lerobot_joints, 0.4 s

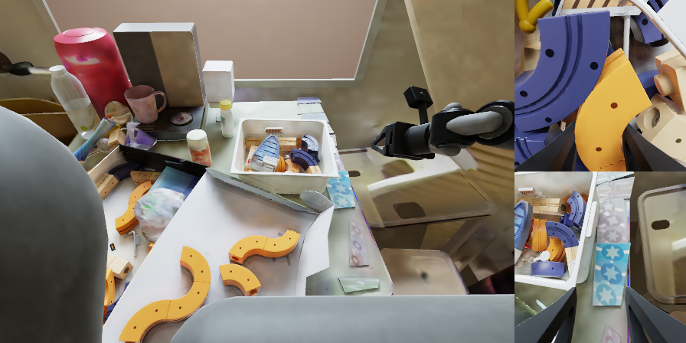R joints -87 60 -104 -96 115 5 6, 522 -241 224, 66 24 -71, 10 -97 -24, 41. L joints -56 76 -84 -67 71 38 -26, 305 553 70, 4 -2 -100, -1 -100 2, 35. Torso joints 709. Base. Camera 63 62 608, 70 -1 -71, -1 -100 1
{"right_j1.pos": -87.4, "right_j2.pos": 60.4, "right_j3.pos": -104.1, "right_j4.pos": -96.0, "right_j5.pos": 114.6, "right_j6.pos": 5.2, "right_j7.pos": 5.6, "right_grip.pos": 45, "left_j1.pos": -56.0, "left_j2.pos": 75.8, "left_j3.pos": -84.2, "left_j4.pos": -66.9, "left_j5.pos": 70.9, "left_j6.pos": 38.2, "left_j7.pos": -26.0, "left_grip.pos": 39, "t1.pos": 708.8, "forward.pos": 0.0, "left.pos": 0.0, "turn_left.pos": 0.0}

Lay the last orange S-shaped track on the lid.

{"right_j1.pos": -87.4, "right_j2.pos": 60.4, "right_j3.pos": -104.1, "right_j4.pos": -96.0, "right_j5.pos": 114.6, "right_j6.pos": 5.2, "right_j7.pos": 5.6, "right_grip.pos": 46, "left_j1.pos": -65.2, "left_j2.pos": 79.7, "left_j3.pos": -84.5, "left_j4.pos": -72.8, "left_j5.pos": 69.7, "left_j6.pos": 46.0, "left_j7.pos": -27.3, "left_grip.pos": 35, "t1.pos": 708.8, "forward.pos": 0.0, "left.pos": 0.0, "turn_left.pos": 0.0}
